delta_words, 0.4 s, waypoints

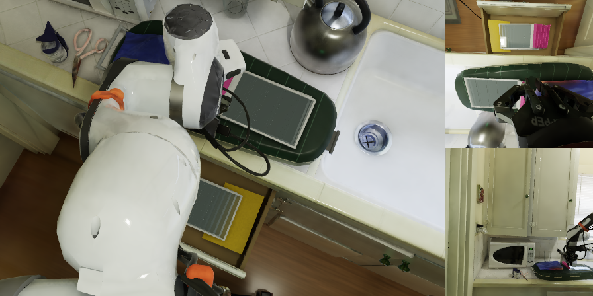R -47 854 340, 1 100 0, -92 1 39, 25. Camera 997, 0 96 28, 100 0 0

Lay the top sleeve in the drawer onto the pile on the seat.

R left 40 down 10 near 50 cw 1 tipleft 1
